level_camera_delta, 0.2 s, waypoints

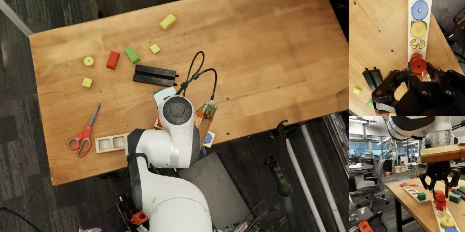R 0 1048 250, -1 99 14, -36 13 -92, 37. Camera 1118, 0 97 26, 100 0 0

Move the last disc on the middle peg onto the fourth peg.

R498504506500502500463
